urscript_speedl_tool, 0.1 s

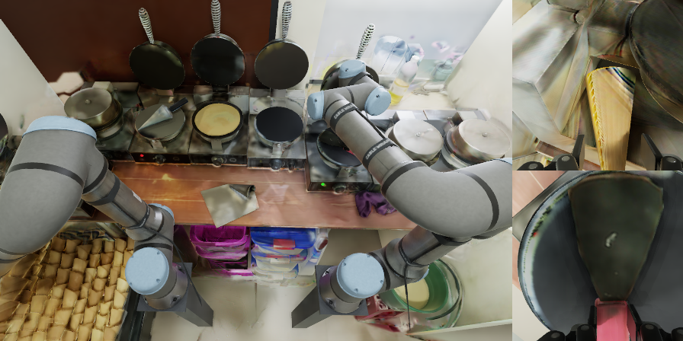R 364 793 665, 22 96 -16, 58 0 82, 30. L -829 868 457, -22 71 67, 95 0 31, 53. Camera 1018, 1 82 57, 100 -2 0

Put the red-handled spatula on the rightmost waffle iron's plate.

speedl(in_tool([0.000, -0.001, 0.004, 0.00, 0.00, 0.00]), a=5) # right
rq_move(196) # right
speedl(in_tool([-0.004, 0.000, 0.047, 0.00, 0.00, 0.00]), a=5) # left
rq_move(102) # left
